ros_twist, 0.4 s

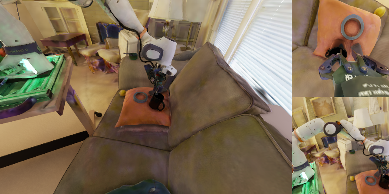R 641 -225 200, -16 3 -99, 20 98 -1, 45. Camera 355 -744 685, 28 68 -68, 93 -37 1

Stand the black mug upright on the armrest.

twist: {linear: {x: -0.001, y: 0.000, z: -0.027}, angular: {x: -0.01, y: 0.00, z: 0.01}}
gripper: {position: 0.046}
